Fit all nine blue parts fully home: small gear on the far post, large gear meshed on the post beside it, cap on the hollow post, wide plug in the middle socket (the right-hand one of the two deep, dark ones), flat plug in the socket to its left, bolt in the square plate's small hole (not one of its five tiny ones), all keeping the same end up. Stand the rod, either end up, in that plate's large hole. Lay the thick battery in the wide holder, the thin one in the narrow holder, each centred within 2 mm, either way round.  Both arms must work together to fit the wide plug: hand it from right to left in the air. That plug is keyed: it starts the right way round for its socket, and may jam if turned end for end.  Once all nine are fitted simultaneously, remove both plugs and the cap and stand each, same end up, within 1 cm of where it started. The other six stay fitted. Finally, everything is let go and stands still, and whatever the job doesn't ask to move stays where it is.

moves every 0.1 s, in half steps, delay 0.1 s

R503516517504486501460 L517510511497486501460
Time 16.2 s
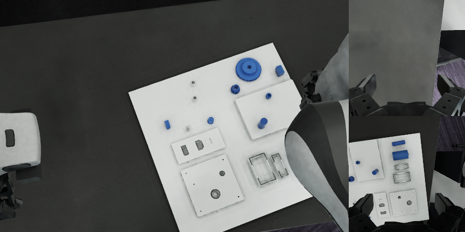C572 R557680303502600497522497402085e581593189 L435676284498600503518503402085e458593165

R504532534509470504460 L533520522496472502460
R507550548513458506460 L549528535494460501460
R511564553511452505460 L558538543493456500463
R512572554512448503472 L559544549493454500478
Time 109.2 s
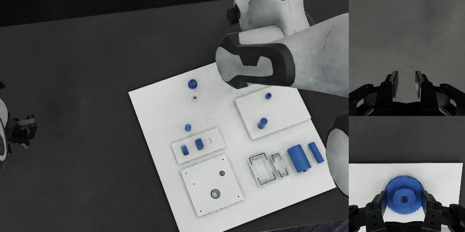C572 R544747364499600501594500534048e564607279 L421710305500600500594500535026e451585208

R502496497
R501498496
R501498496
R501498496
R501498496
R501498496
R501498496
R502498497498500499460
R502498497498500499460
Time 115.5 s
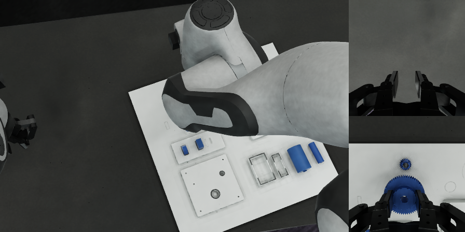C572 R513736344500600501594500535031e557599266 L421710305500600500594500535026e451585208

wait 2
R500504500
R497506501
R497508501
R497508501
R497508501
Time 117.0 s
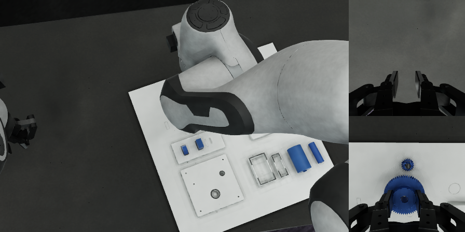C572 R513739344500600499594500535031e556600267 L421710305500600500594500535026e451585208

R495508504
R495508504
R496508502
R496508502
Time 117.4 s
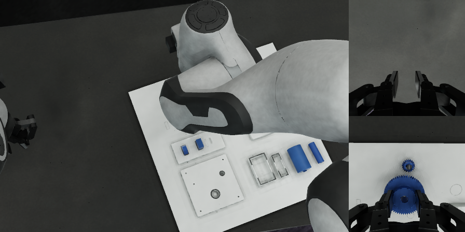C572 R512740344500600499594500535031e555601268 L421710305500600500594500535026e451585208

R496506502
R495506504
R493506503
R495506504
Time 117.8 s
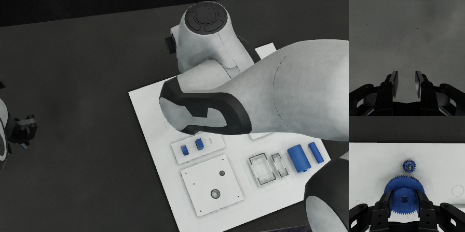C572 R512741344500600499594500535031e555601269 L421710305500600500594500535026e451585208

R496506502
R496506502
R498506503
R498504503
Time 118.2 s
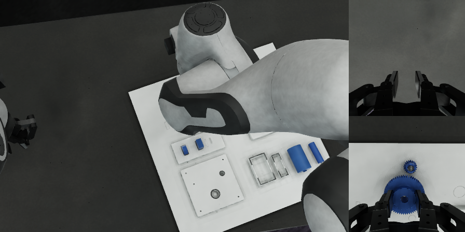C572 R512742344500600499594500535031e555602269 L421710305500600500594500535026e451585208

R498504503
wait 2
R499504502
R499508502
R499512502
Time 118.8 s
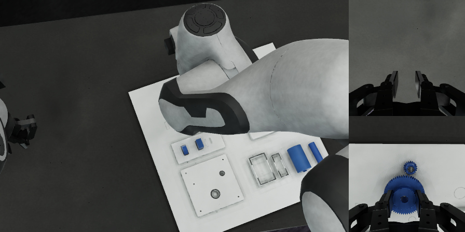C572 R511743344500600500594500535031e554602270 L421710305500600500594500535026e451585208

R500514500
R500514500
R500514500
R500512500
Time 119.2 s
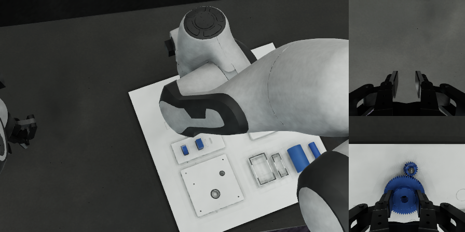C572 R511745344500600500594500535031e554603271 L421710305500600500594500535026e451585208

R500512500
R500508500
R500506500
hold
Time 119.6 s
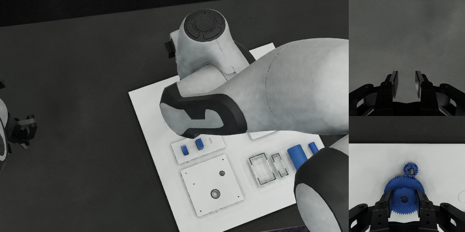C572 R511747344500600500594500535031e554604272 L421710305500600500594500535026e451585208

hold
hold
hold
R499500502500502500517
R500500500500502500517
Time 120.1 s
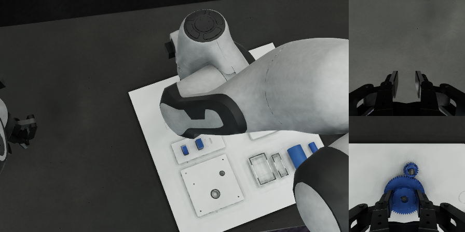C572 R511747344500600500594500535031e554604272 L421710305500600500594500535026e451585208

R499500502500502500517
R500500500500500500510
R500500500
hold
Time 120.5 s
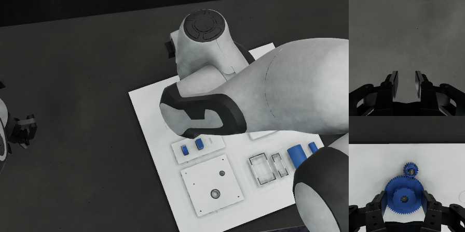C572 R511747344500600500594500534048e553604272 L421710305500600500594500535026e451585208

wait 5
R500488500
R500478500
R500468500
R501460498
R523444484
R543430471
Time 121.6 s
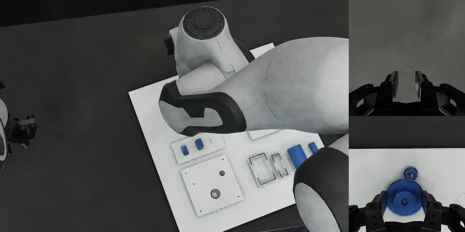C572 R511745346500600501594500534048e554603271 L421710305500600500594500535026e451585208

R569432457
R591440443
R604452434
R606460427
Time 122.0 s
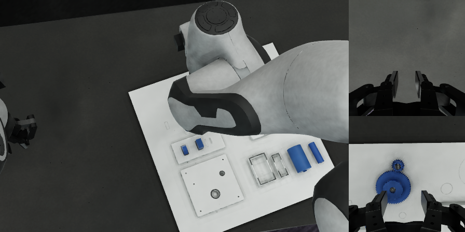C572 R520739344501600501594498534048e558598265 L421710305500600500594500535026e451585208

R603462429
R599464431
R592464434
R583466440
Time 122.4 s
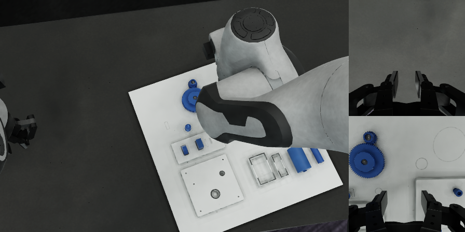C572 R533736338502600500594498534048e563594259 L421710305500600500594500535026e451585208

R571470444
R557472451
R546476456
R533480464
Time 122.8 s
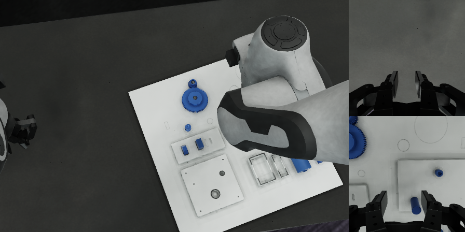C572 R543734333502600500594498534048e566591253 L421710305500600500594500535026e451585208

R528488468
R524492471
R523496472
R523498472
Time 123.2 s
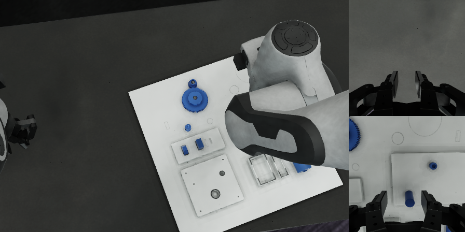C572 R546734331502600500594498534048e567590251 L421710305500600500594500535026e451585208

R523498472
R522500474
R518496476
R514494478
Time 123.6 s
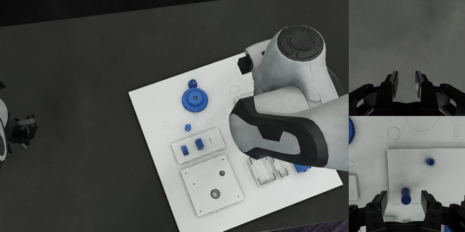C572 R548735329502600500594498534048e567590251 L421710305500600500594500535026e451585208

R511492481
R509490482
R509490482
R509490482
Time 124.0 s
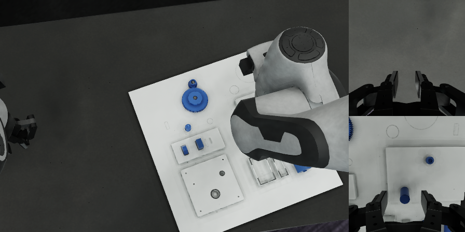C572 R549736329501600500594499534048e568590251 L421710305500600500594500535026e451585208

R508490484
R506490487
R501490491
R498494496
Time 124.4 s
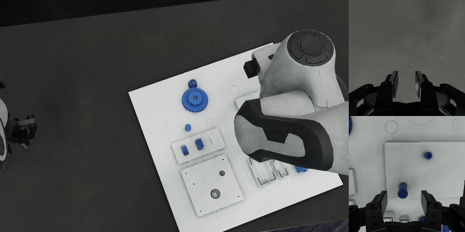C572 R550734327500600500594500534048e568589249 L421710305500600500594500535026e451585208

R496498499
R494502501
R497504501
R499506502
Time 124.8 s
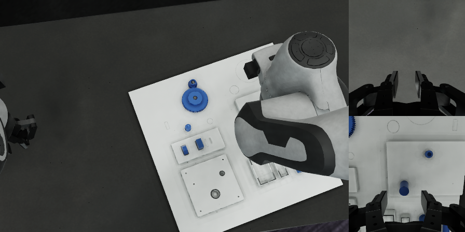C572 R550734327500600501594500535048e568589248 L421710305500600500594500535026e451585208

R501506503
R501506503
R501506503
R499506502
R499506502
R499504502
R499518502500500500484
R499528502500500500484
R498534503500500500486
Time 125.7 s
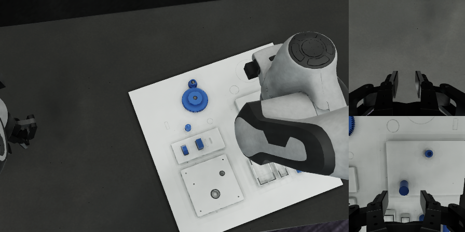C572 R550734326500600500594500534039e568589248 L421710305500600500594500535026e451585208

R498530503
R498526506
R497522508
R499520509
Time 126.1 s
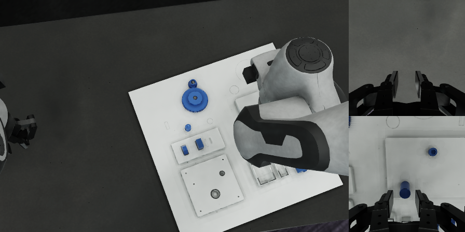C572 R550739326500600499594501534032e568590252 L421710305500600500594500535026e451585208

R499516509
R501514510
R499514512
R499512512
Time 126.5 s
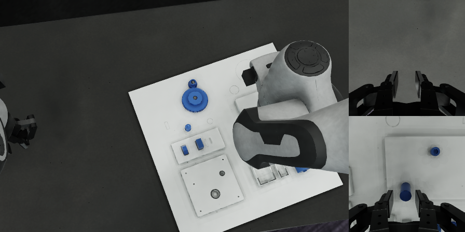C572 R550741325499600499594501534032e568591254 L421710305500600500594500535026e451585208

R499512512
R499508512
R501506513
R501504513
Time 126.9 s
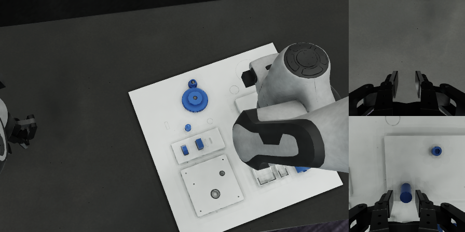C572 R550742325499600499594501534032e567592255 L421710305500600500594500535026e451585208

R501502513
R501502513
R501502513
R502502511
R502502508
R502502504
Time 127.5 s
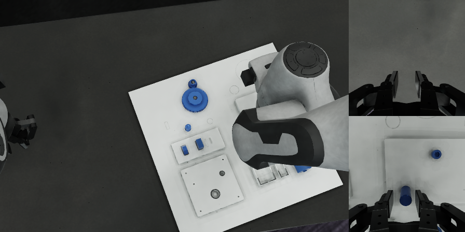C572 R549742327499600500594501535032e567592256 L421710305500600500594500535026e451585208

hold
hold
hold
hold
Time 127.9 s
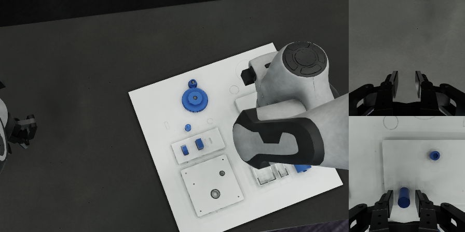C572 R550743327500600500594500535032e567592257 L421710305500600500594500535026e451585208

hold
R498498499500500500468
R498498499500500500468
R498498499500500500471
